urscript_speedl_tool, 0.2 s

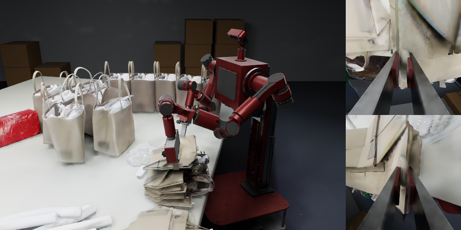R 56 698 1586, -21 88 -43, 20 47 86, 9. L 15 691 1218, 15 99 9, 11 -11 99, 9. Camera 900, 0 34 94, 100 0 0

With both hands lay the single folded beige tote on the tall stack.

speedl(in_tool([-0.002, 0.026, 0.056, 0.01, -0.01, 0.01]), a=5) # right
rq_move(255) # right
speedl(in_tool([0.009, -0.019, 0.056, 0.04, -0.04, -0.03]), a=5) # left
rq_move(255) # left
